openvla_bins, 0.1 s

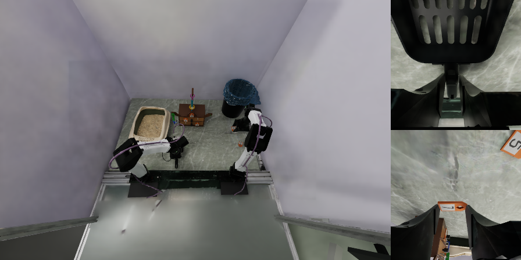R 319 -12 1028, -7 43 90, -2 90 -43, 46. L -141 206 956, -4 31 95, 100 -1 4, 22. Camera 957, 4 -50 -86

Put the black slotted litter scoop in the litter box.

118 129 123 131 125 102 102 128 127 126 128 127 129 27
